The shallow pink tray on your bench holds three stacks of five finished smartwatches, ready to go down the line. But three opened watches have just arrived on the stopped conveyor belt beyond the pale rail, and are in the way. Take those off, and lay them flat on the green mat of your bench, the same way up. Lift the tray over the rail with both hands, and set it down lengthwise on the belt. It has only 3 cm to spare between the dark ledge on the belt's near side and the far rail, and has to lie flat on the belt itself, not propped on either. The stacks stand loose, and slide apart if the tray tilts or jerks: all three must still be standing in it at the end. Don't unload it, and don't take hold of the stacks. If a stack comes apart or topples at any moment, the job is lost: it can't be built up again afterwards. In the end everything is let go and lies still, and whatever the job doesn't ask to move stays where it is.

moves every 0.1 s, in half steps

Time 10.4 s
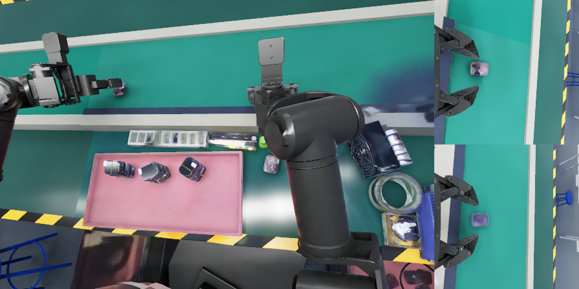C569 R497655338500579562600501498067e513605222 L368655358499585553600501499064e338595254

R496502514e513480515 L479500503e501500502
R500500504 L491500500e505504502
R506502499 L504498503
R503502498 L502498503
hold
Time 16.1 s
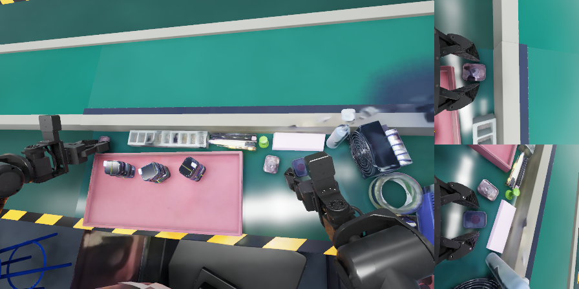C569 R514682286483579559596501527054e548605172 L346681316505585552599501488053e329594210

hold
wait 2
R500488500 L498494501
R500476500 L498488501
R497448502504504500500 L500474500
R493426504509508500500 L500462500
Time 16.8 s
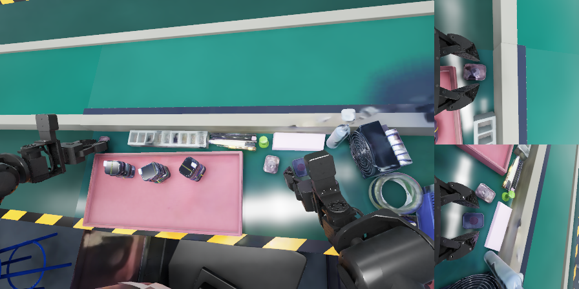C569 R513674286484578560597501525054e547606171 L346678316505586551599501488053e329593209

R461438499513510502495 L496448497505498502500
R435460495514514501495 L495442491507498501500
R400486490516514505489e431556468 L493454472509496500492
R387498490519516505491e413562464 L488466463512494500492
R382508486517516506487 L487486445513492499484
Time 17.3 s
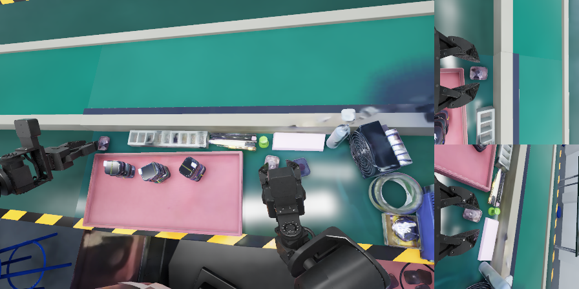C569 R498667286493568573599498512045e537614165 L345667312504582558600502491048e330591199

R379510485516516505491 L485496437515492498488
R391510486515514503488 L490508437512492498486
R394512484513512507492 L492510445510494497491e538484428
R429512487508508502493e432522481 L499508462505496497492
R451512491504504503500e451514486 L497508474502498499495
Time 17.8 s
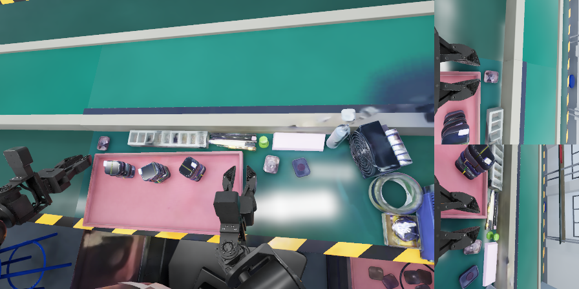C569 R473667284501557582600500499031e517623159 L341667300501574567600501497030e338587180

R482506496 L501502490
R496504497 L502502495
hold
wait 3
R501508490 L503510496
R500516479 L502520495
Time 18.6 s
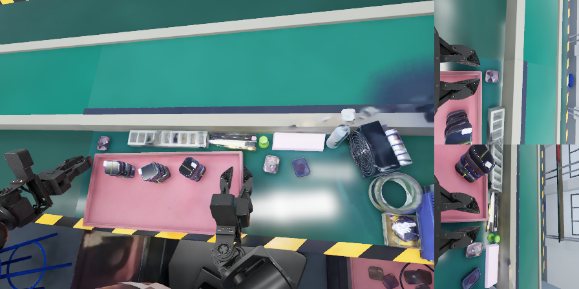C569 R471668283502556583600501497029e515623157 L342668298501574567600502496028e339587178

R497534454 L501536490
R497546437 L501546490
R496548440 L504546491e495500507
R496542452 L504538495e490498510
R496530468e492494474 L502530495
